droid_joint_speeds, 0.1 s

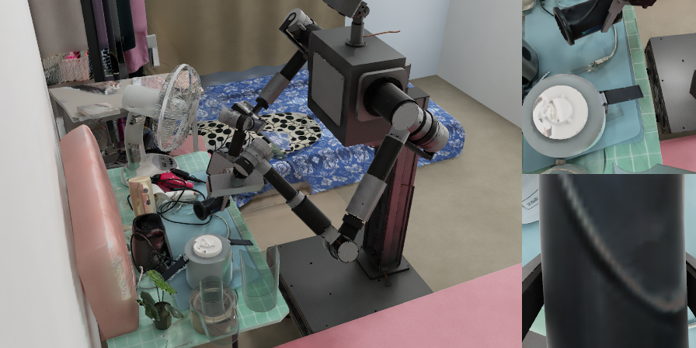R joints 137 -97 -132 -85 18 99 28, 482 11 161, 41 18 -90, 36 -93 -2, 53. L joints -129 -72 112 -107 -76 106 40, 492 219 351, -9 -66 -74, -99 12 0, 81. Camera 881 1532 1353, -28 -78 -56, -94 34 0

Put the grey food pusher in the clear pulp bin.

[-0.09, 0.27, 0.11, -0.39, 0.63, -0.72, -0.68, 0.51, 0.00, 0.00, 0.00, 0.00, 0.00, 0.00, -0.01, 0.00]
